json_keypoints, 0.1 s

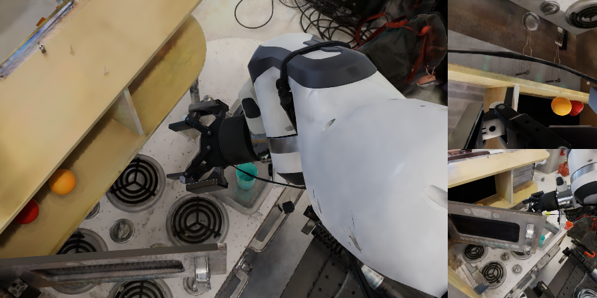R 614 -5 257, 73 42 -53, -56 82 -12, 82. Camera 363 206 970, 23 -34 -91, -82 -57 0
{"arm": {"points": [526.1, -56.3, 320.8, 642.8, -47.1, 263.2, 585.4, 36.4, 250.8]}}

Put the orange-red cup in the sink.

{"arm": {"points": [532.8, -122.0, 298.9, 641.2, -113.0, 227.2, 576.6, -37.4, 210.1]}}
